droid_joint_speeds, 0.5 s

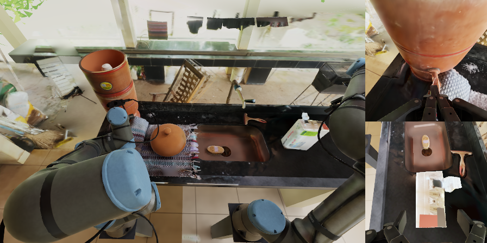R joints -131 -125 -50 -114 108 -130, 454 -769 275, -2 47 -88, 100 -6 -6, 88. L joints -68 -81 -141 -9 93 -2, 483 372 180, 59 27 -77, 42 -91 0, 0. Camera -97 21 894, 63 0 -78, 2 -100 2

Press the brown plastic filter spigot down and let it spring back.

[0.00, 0.00, 0.00, 0.00, 0.00, 0.00, 0.00, 0.00, 0.09, 0.05, -0.15, 0.00, 0.00, 0.54]
